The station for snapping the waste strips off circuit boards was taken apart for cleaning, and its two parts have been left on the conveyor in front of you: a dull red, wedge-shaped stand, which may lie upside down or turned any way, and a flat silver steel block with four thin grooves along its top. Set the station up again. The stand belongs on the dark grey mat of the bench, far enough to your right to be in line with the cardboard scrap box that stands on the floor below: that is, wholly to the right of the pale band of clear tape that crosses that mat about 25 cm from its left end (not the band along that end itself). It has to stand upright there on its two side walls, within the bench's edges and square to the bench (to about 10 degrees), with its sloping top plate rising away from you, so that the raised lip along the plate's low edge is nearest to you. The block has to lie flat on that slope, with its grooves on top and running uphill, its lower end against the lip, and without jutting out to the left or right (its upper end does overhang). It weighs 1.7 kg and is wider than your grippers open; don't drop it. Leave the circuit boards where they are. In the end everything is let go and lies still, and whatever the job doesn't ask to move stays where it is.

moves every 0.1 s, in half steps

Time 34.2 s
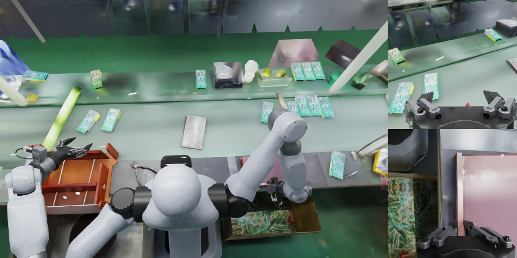C561 R603804329491593535495465593012e579656340 L373728360527558577595499468090e384700219

R497506499
R498508497
R498510497
R499508498
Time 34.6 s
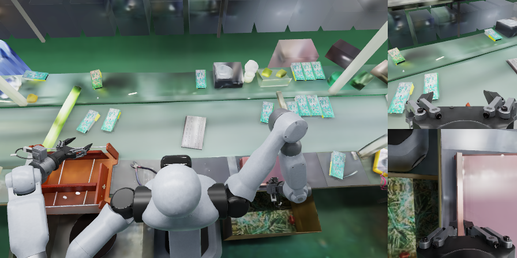C561 R603805328491593535495465593012e580656340 L373728360527558577595499468090e384700219

R500508500
R499510498
R500500500
hold
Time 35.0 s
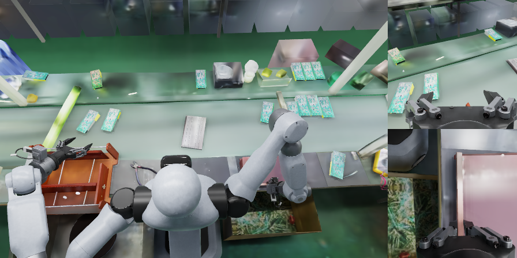C561 R603806329491593535495465593012e580656340 L373728360527558577595499468090e384700219

R499500498
hold
R499498498
hold
hold
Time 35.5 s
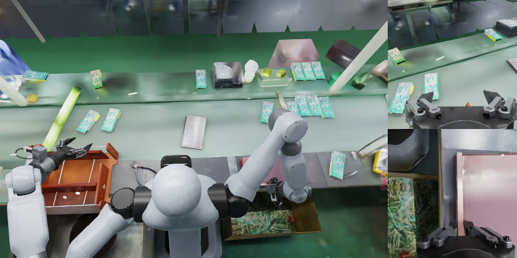C561 R603805328491593534495465594012e580656340 L373728360527558577595499468090e384700219

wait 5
R500496500500500500540 L524504514502508503500
R501492502500500500540 L548510528504516507500
R501488497500500500540 L565514537504522507500
R500486488500500500540 L566514538507522508500e456534532
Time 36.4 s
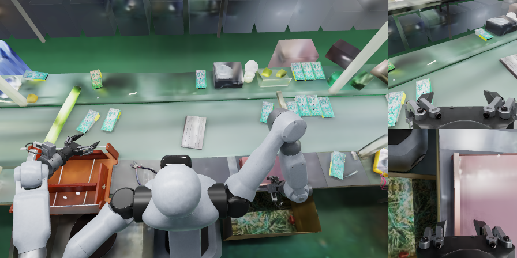C561 R603803329491593535495464593056e578655340 L382730366532557575591504458090e379702222

R501484486500500500539 L566514538507522508500e454540536
R501490490498500501528 L548508523505514504500
R502476487497500499513 L543508524503514505500
R503460482 L553510532504518507500
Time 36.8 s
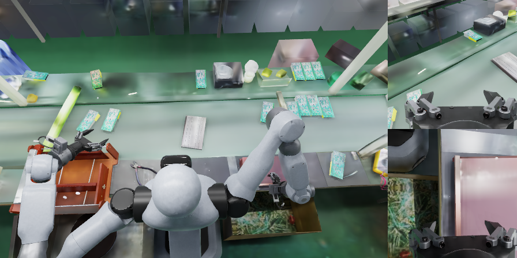C561 R604799327490593535495464593089e575653339 L391732372539556573585509448090e373706228

R506452478 L569514539504522507500e453524550
R504472484 L543510524503514505500e469526534
R495466499498504501500 L545508523505514504500
R483450510498506504500 L552510530506518506500
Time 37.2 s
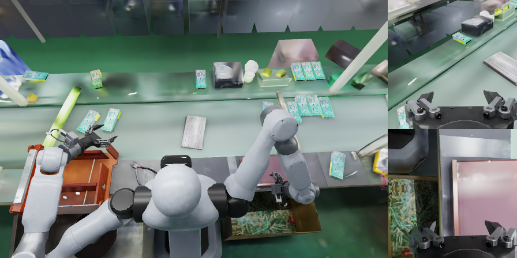C561 R603790326490593535497465594089e567648338 L401734378544556570578515439090e366710236

R483438514498504504500 L569514536505524509500
R490462506 L543512524503514505500
R482480524497504502500 L545510523503514505500e473522545
R466486545494508506500 L552512530504518507500e466526561
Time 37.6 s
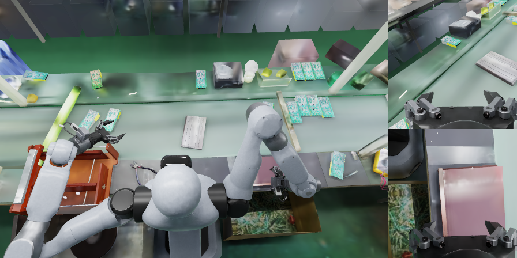C561 R600782331490593535502465594089e554645338 L411736384550556566569520431090e359712246

R456488553492506507500 L569512536506522506500
R471496530493502504500e460484482 L541508523505514504500
R471496530494504506500e493432384 L539510524503514505500
R464490553497506506500 L548512532504516507500
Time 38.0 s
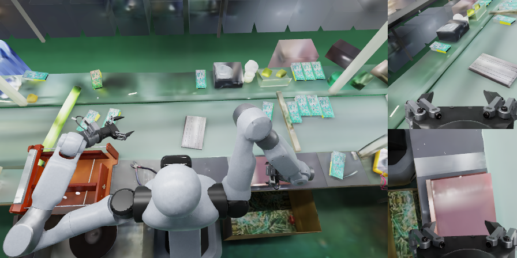C561 R594780339488594531508470595089e545640332 L421739389555556562560525424090e354714257

R453486571499506510500 L565512537506522506500
R468490544499502505500e498474436 L540508525505514504500e484516557
R468492541498502504500e492486466 L538510526503512505500e486516561
R463490551495506507500 L550510531504516507500
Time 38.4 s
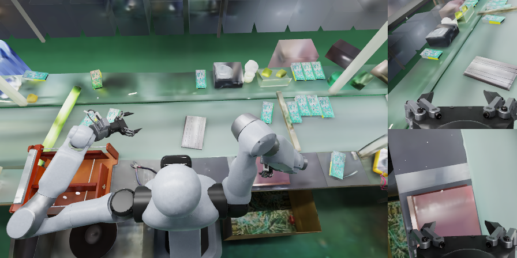C561 R587778350486594531514471595089e543635319 L431741395559557557549530418090e350716271

R458490559493504508500 L565512537504522507500
R474496536495502503500e495496487 L538508526502514503500
R472498535495502503500e497496486 L537510525502514503500
R461494548495508507500 L548514532504516507500
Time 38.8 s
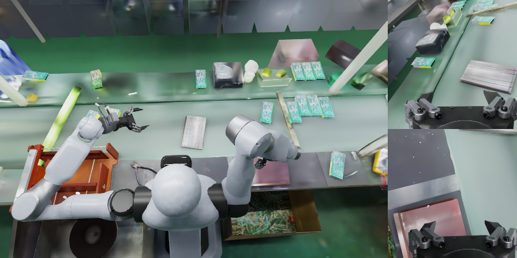C561 R580776360483594529520474595089e540634318 L441742401564558551538534414090e349717285

R457494557493506508500 L564518535504520507500
R471498533493502504500e515494482 L539512524503514505500
R470502531495504503500e531490470 L536514523503514505500
R451498547496510509500 L545520530504518507500
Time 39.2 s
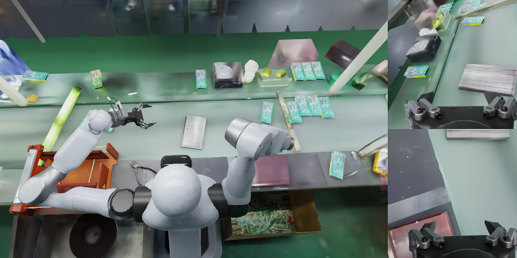C561 R573775369481594527526478594089e540634316 L451745407567559546526539412090e350717299

R445500552493510511500 L558526533504524507500
R468502532494504506500e542496485 L535518524503514505500e511490551
R464506530494504506500e559496478 L531520522503514505500e512486546
R445506541495510512500 L537522525505518509500
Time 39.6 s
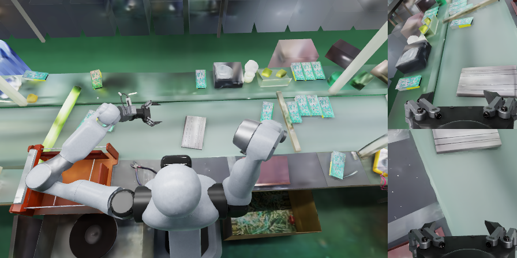C561 R565775377478594526534483593089e546634315 L459749411569561538512542410090e352716311

R437508547493510511500 L546532529505522509500
R459510526492506507500e552504498 L528520521503514505500
R458512524493508508500e569506492 L522526518503514505500
R441510534495512515500 L529532518504518507500
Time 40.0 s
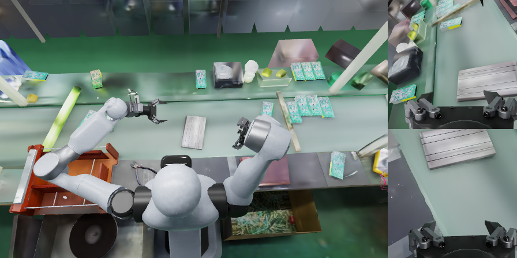C561 R556776384474593524542489590089e554635316 L466753415571563532499546411090e356716321

R431516537492512514500 L536542519505522509500
R456514520492508507500e551514512 L521528513503514505500
R454518517492508507500e565518509 L517532513501514506500
R437518527494512513500 L522538515504518507500
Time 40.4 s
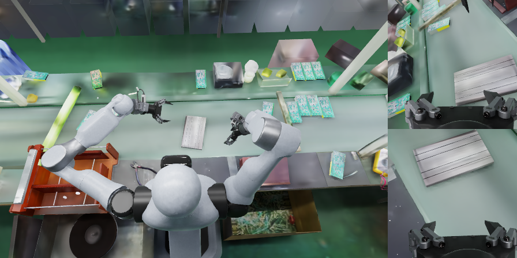C561 R546779390470593522550495586089e562638320 L472759418572565525485549414090e360717330

R428524527490512515500 L530548515505522509500
R456518516494508510500e531520526 L515534510501514506500
R456518516493510508500e537522525 L512534509501514506500
R442522519491514512500 L515542510505518509500
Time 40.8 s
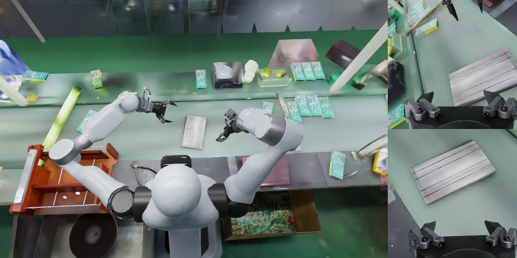C561 R536782395465591521558503582089e566641326 L476766420571568518472550418090e365717337

R429526525490514515500 L521552509505522509500e529494539
R455520514493508508500 L512536505503514505500e518490524
R457524513495508507500 L506536510504512507500
R445530517493512511500e518532543 L510542510505518509500
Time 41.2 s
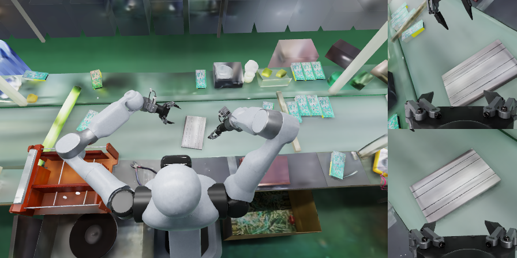C561 R525786400461590521564510576089e567645333 L479774421570571511460552424090e369717343

R436538516491512512500e520540551 L517552506505522509500
R456524511493508508500 L508538507503514505500
R461534504496504505500 L508538507501514506500
R461546504498504504500 L509542508505516509500
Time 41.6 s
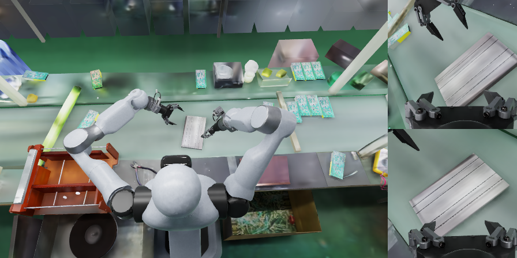C561 R517793403458588521568515572089e568651341 L482781422567574505448552432090e375718348

R459554496496502505500 L513546506505518509500
R467542498496502505500e508536539 L509538504503514505500e526492525
R480524498e514524520 L507536505501512506500e525490523
R489508497 L506532506501512506500
